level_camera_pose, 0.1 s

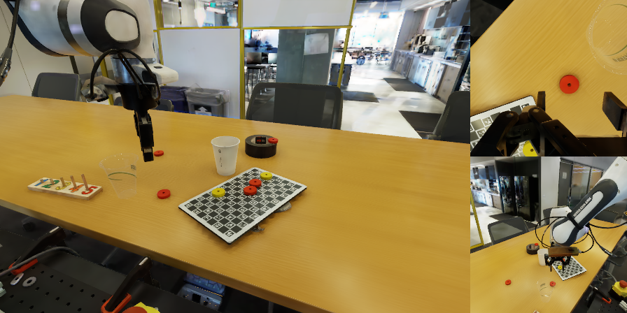R -219 254 537, -4 100 -4, -41 1 91, 60. Camera 399, 0 44 90, 100 1 0
R445563384496600496459501591060

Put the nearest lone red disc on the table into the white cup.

R448570389498600498476501597060
